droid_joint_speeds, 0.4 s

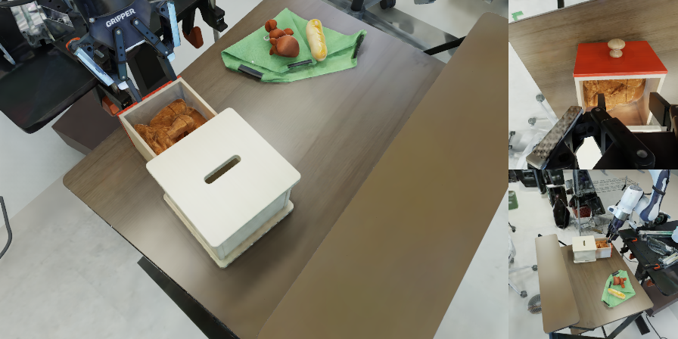R joints -13 20 -6 -151 -24 194 14, 486 -109 132, 35 -5 -94, 12 99 0, 55. Camera 820 -266 535, -30 34 -89, 74 67 1

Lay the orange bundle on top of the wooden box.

[-0.06, 0.07, 0.08, 0.14, 0.01, -0.07, 0.00, 0.38]
